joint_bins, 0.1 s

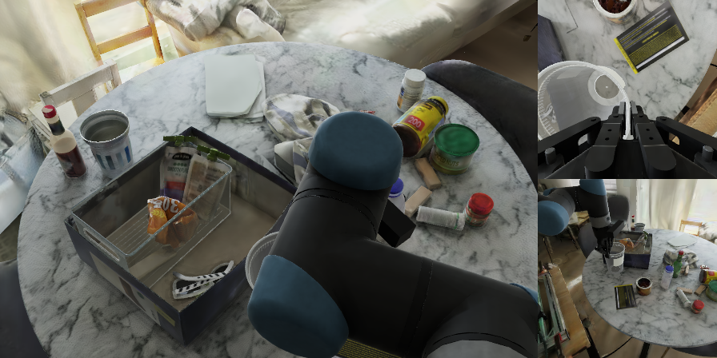R joints -221 -97 118 -113 -86 31, 418 -168 219, 7 3 -100, -95 -30 -8, 5. Camera 146 -10 806, 62 -22 -76, -33 -94 0

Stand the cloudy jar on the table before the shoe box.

128 129 130 125 128 128 0
